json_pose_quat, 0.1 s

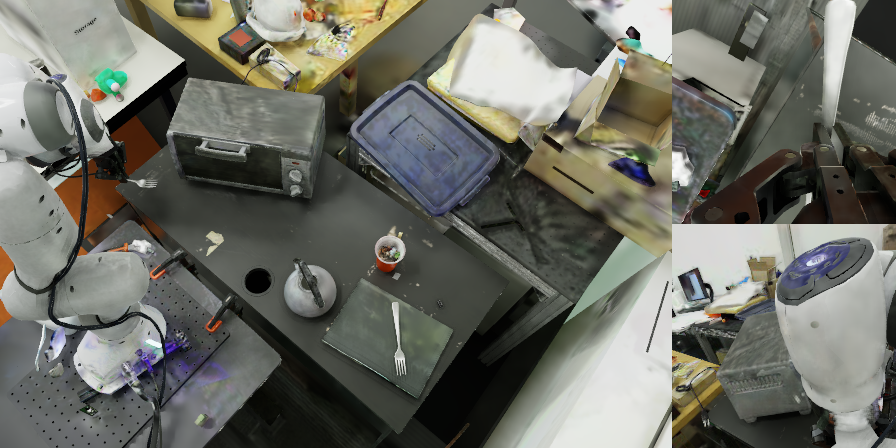R 258 358 88, -2 -17 -99, 87 47 -10, 8. Camera 58 -586 1299, 35 29 -89, 64 -77 0
{"arm": {"position": [0.258, 0.358, 0.088], "rotation": [0.035, 0.507, 0.858, -0.078], "gripper": 0.008}}

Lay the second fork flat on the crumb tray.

{"arm": {"position": [0.267, 0.291, 0.109], "rotation": [0.034, 0.524, 0.847, -0.077], "gripper": 0.000}}
